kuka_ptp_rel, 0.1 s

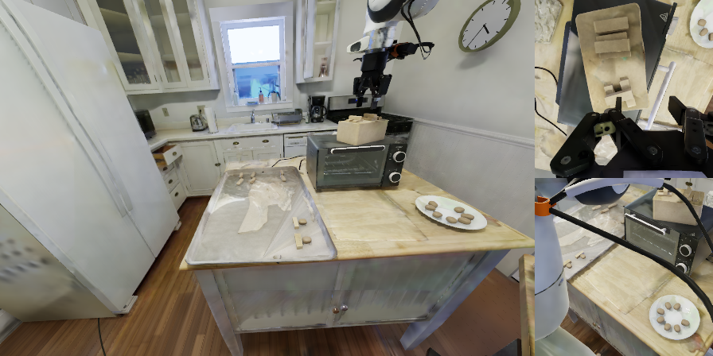R joints -31 14 12 -90 -7 105 -83, 594 -231 352, 0 -5 -100, -92 40 -2, 65. Camera 298 483 428, 71 -53 -47, -63 -78 -7

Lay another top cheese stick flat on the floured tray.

PTP_REL {A1 -0.60, A2 0.85, A3 -0.24, A4 1.26, A5 -0.02, A6 -0.41, A7 -1.15}
GRIP(65.9)
